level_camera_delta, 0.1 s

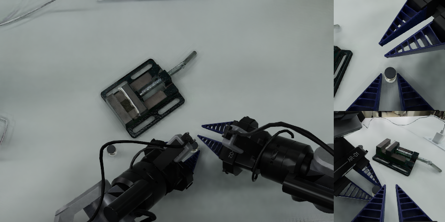R 80 952 212, -81 43 40, 39 -11 91, 22. L 57 1001 186, 61 56 56, 68 0 -73, 32. Camera 1012, 0 96 26, 100 0 0

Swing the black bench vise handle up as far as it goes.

R498504528510500490501 L492490494500500500499
